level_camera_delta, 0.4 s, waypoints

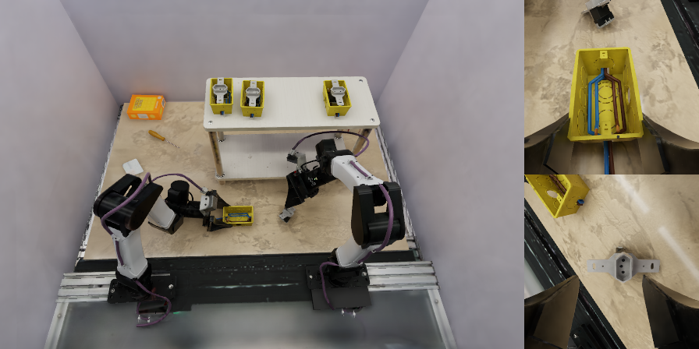R 128 893 418, -70 72 -3, 56 57 60, 68. L -87 952 381, 98 18 0, 0 -1 -100, 60. Camera 983, 2 87 50, 100 -3 0

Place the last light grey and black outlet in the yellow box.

R498524501503500498479 L500500500500500500460
